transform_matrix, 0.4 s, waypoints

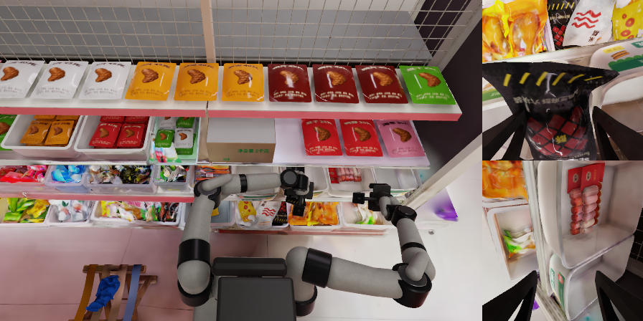R 383 -508 414, 62 0 -79, 79 0 62, 59. L 399 -201 387, 32 6 -94, 10 99 10, 66. Camera -156 21 1486, 54 1 -84, 3 -100 1
right matrix: -0.002 0.787 0.617 0.383 1.000 0.002 0.001 -0.508 -0.001 0.617 -0.787 0.414; gripper: 0.059
left matrix: -0.941 0.103 0.323 0.399 0.130 0.990 0.060 -0.201 -0.314 0.099 -0.944 0.387; gripper: 0.066

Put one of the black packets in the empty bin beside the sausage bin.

right matrix: -0.001 0.786 0.618 0.383 1.000 0.002 -0.001 -0.508 -0.002 0.618 -0.786 0.414; gripper: 0.060
left matrix: -0.880 0.022 0.474 0.453 0.097 0.986 0.136 -0.239 -0.465 0.166 -0.870 0.392; gripper: 0.059
